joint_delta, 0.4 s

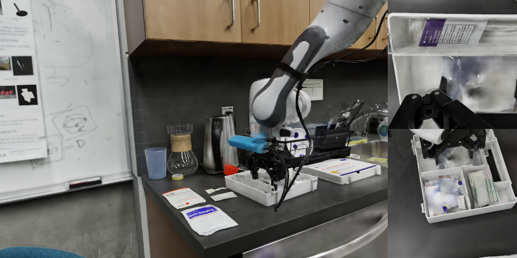R joints 29 11 -13 -133 3 147 97, 509 145 18, 3 1 -100, 99 11 3, 80. Camera -125 646 317, 92 -38 -12, -39 -92 -6

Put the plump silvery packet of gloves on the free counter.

R504422494514469411521460
